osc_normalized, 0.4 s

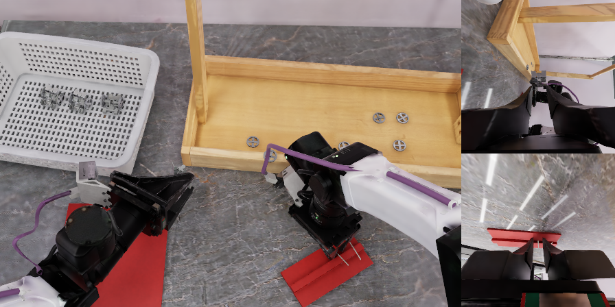R 236 -172 19, -1 -1 -100, 66 -75 0, 20. L 294 85 140, 87 -45 -20, 18 -9 98, 31. Camera -23 -3 841, 47 2 -88, 3 -100 0

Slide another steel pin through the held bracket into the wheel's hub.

[-0.001, 0.000, 0.002, 0.000, 0.000, 0.000, 0.52, 0.000, 0.000, 0.000, 0.000, 0.000, 0.000, 1.00]
